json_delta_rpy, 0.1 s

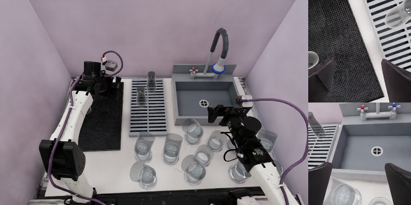R 345 -246 273, 98 13 -13, 11 -98 -15, 85. L 471 246 231, 68 -21 -70, -31 -95 -2, 72. Camera -85 46 934, 57 -1 -82, 0 -100 1

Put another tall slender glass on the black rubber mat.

{"left": {"position": {"x": -2.3, "y": -13.0, "z": -2.0}, "rotation": {"roll": -0.1, "pitch": 0.4, "yaw": -0.3}}}
